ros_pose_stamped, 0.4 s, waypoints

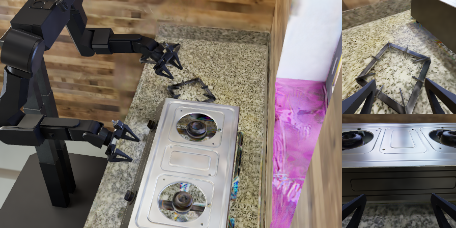R 368 -235 128, 92 -3 -38, -3 -100 0, 99. L 445 267 118, 80 -31 -52, -40 -91 -6, 72. Camera 709 -1320 1361, -13 72 -68, 98 18 0
right_pose: {position: {x: 0.3684, y: -0.2352, z: 0.1276}, orientation: {x: 0.831, y: -0.010, z: 0.556, w: 0.010}}
right_gripper: {position: 0.0989}
left_pose: {position: {x: 0.4453, y: 0.2668, z: 0.1184}, orientation: {x: 0.849, y: -0.193, z: 0.486, w: 0.073}}
left_gripper: {position: 0.0723}

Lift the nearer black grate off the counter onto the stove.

right_pose: {position: {x: 0.3684, y: -0.2350, z: 0.1276}, orientation: {x: 0.831, y: -0.010, z: 0.556, w: 0.009}}
left_pose: {position: {x: 0.4586, y: 0.3137, z: 0.0890}, orientation: {x: 0.849, y: -0.346, z: 0.379, w: 0.127}}
left_gripper: {position: 0.0524}
